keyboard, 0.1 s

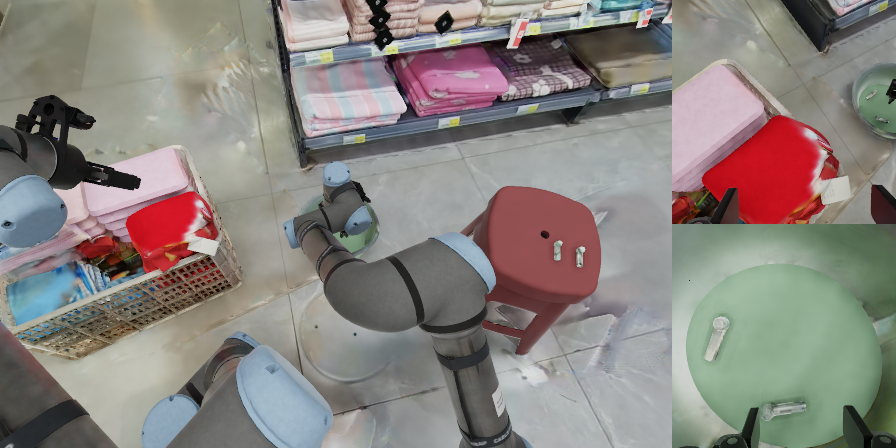R 1 1071 587, 0 100 1, 70 1 -71, 59. L -422 567 423, 14 88 46, 96 0 -28, 87. Camera 1171, 0 87 49, 100 0 0

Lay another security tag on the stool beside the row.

R> a1 f1 x1
